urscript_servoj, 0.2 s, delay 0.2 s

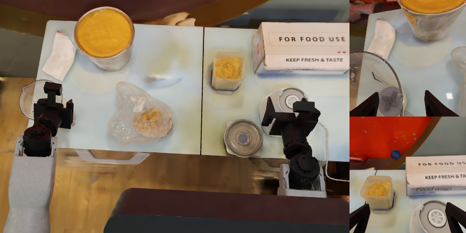R joints 30 -4 -3 127 -5 -27 1, 447 -251 316, 94 0 -35, 0 -100 -1, 89. L joints -26 21 12 -114 8 43 9, 455 401 215, 73 5 -68, -8 -98 -16, 52. Camera 160 42 1150, 27 1 -96, 4 -100 0
servoj([0.5298, -0.0640, -0.0563, 2.2130, -0.0789, -0.4659, 0.0201]) # right
rq_move(2) # right
servoj([-0.4525, 0.3617, 0.2158, -1.9833, 0.1482, 0.7520, 0.1614]) # left
rq_move(107) # left

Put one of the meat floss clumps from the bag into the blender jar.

servoj([-0.4470, 0.3617, 0.2155, -1.9731, 0.1465, 0.7459, 0.1595]) # left
rq_move(110) # left
